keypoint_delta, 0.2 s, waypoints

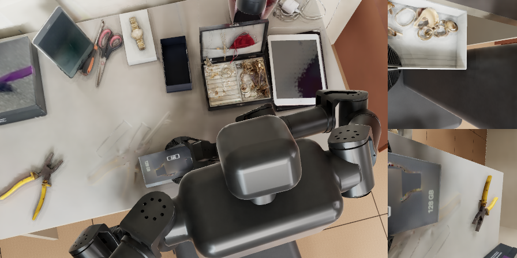R -77 1439 277, -86 48 -17, -23 -8 97, 88. L -64 1511 96, 60 79 13, 22 -1 -97, 2. Camera 1497, 0 97 26, 100 0 0

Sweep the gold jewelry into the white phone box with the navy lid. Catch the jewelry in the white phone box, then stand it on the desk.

R497494507495498512502498493 L501499501500500505502500497
